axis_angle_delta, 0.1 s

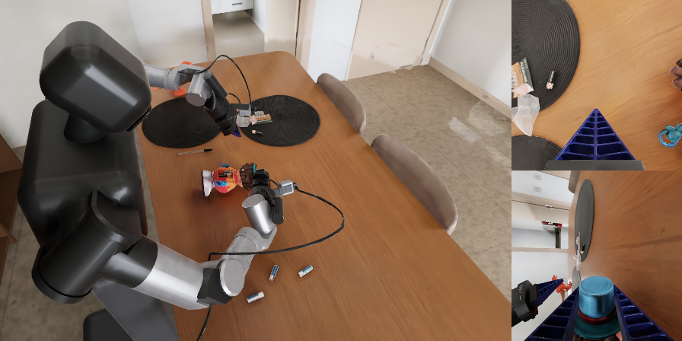R 455 169 69, 44 83 -34, 1 -38 -92, 46. L 437 374 108, 48 -3 -87, -42 -88 -20, 0. Camera 147 -581 931, 24 65 -72, 93 -36 -1

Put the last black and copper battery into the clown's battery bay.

right position: 0.0 0.0 0.0; rotation: 0.67 0.73 -0.08 0.1; gripper: 3.7
left position: 2.3 2.6 -1.1; rotation: 0.96 -0.12 -0.26 2.1
